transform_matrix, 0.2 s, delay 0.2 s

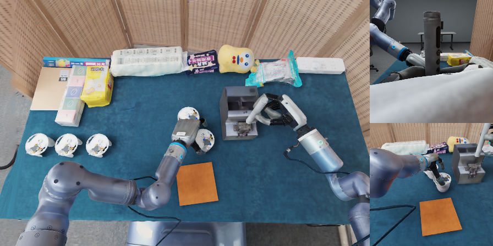R 494 -171 232, -9 100 3, 100 9 -2, 19, tips 2 99 118, -11 118 144, -13 82 82, -29 80 72, -47 77 73. L 441 -19 80, 0 -64 -77, 100 -1 0, 94, tips -1 66 146, 10 153 154, 20 77 85, 31 83 75, 48 83 70. Camera 215 17 829, 35 5 -94, 9 -100 -1
right matrix: 0.020 0.995 -0.094 0.494 -0.027 0.094 0.995 -0.171 0.999 -0.017 0.029 0.232; gripper: 0.019; thumb: 0.002 0.099 0.118; index: -0.011 0.118 0.144; middle: -0.013 0.082 0.082; ring: -0.029 0.080 0.072; little: -0.047 0.077 0.073
left matrix: 0.008 1.000 -0.002 0.441 0.766 -0.007 -0.643 -0.019 -0.643 0.004 -0.766 0.080; gripper: 0.094; thumb: -0.001 0.066 0.146; index: 0.010 0.153 0.154; middle: 0.020 0.077 0.085; ring: 0.031 0.083 0.075; little: 0.048 0.083 0.070

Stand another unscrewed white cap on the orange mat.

right matrix: 0.020 0.995 -0.095 0.494 -0.026 0.095 0.995 -0.171 0.999 -0.017 0.028 0.232; gripper: 0.000; thumb: 0.001 0.098 0.119; index: -0.011 0.117 0.144
left matrix: 0.007 1.000 -0.006 0.440 0.765 -0.009 -0.643 -0.019 -0.643 0.000 -0.766 0.066; gripper: 0.100; index: 0.010 0.152 0.154
